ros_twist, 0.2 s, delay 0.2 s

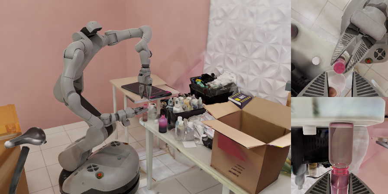R 361 136 105, 63 77 7, -78 63 0, 36. L 362 136 201, -1 0 -100, -100 8 1, 48. Camera 1043 -1655 902, -33 88 -34, 94 35 0

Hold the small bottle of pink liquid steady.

right_twist: {linear: {x: -0.007, y: 0.005, z: -0.044}, angular: {x: -0.13, y: 0.09, z: 0.00}}
right_gripper: {position: 0.057}
left_twist: {linear: {x: -0.007, y: 0.006, z: -0.054}, angular: {x: 0.00, y: 0.01, z: 0.00}}
left_gripper: {position: 0.050}
